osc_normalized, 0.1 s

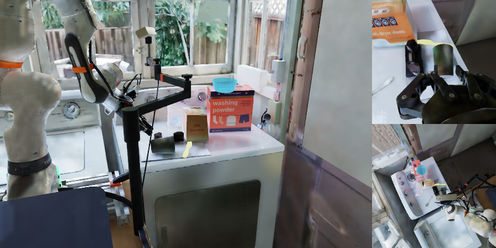R 240 -419 105, -23 -68 -69, -95 30 3, 48. Camera -921 -194 565, 89 -30 -34, -32 -95 0

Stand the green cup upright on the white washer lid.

[-0.007, -0.011, -0.013, 0.036, -0.020, 0.001, -0.99]
